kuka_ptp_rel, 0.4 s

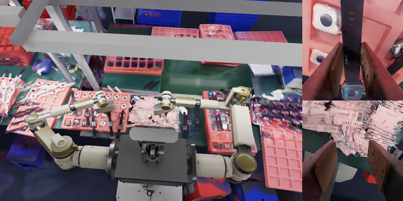R joints -12 81 -97 -102 -89 -115, 386 -58 192, 0 1 -100, 39 -92 -1, 38. L joints 24 37 -110 -70 78 -77, 405 357 100, -1 0 -100, 31 -95 0, 19. Camera -128 2 1357, 47 2 -88, 7 -100 1

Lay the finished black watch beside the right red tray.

R: PTP_REL {A1 0.66, A2 1.43, A3 0.90, A4 0.74, A5 -0.26, A6 -0.46}
R: GRIP(38.1)
L: GRIP(13.5)
